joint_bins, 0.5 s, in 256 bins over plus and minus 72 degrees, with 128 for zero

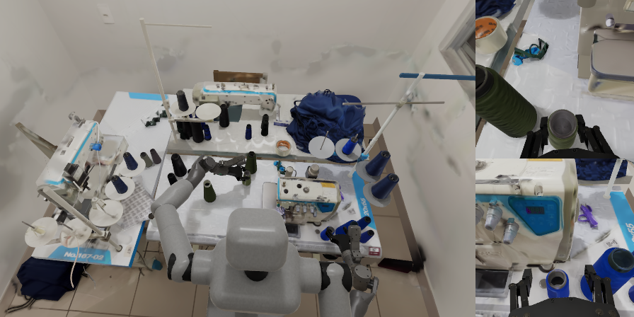R joints -64 7 40 -132 24 15 29, 252 -379 183, 87 8 -49, 10 -100 0, 70. L joints -62 29 85 -51 -48 2 -49, 549 42 106, 17 -79 -58, -98 -21 0, 37. Camera -134 49 1380, 52 3 -85, 7 -100 0

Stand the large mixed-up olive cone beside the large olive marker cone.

128 128 128 128 128 128 128 249 129 127 128 130 128 126 127 250
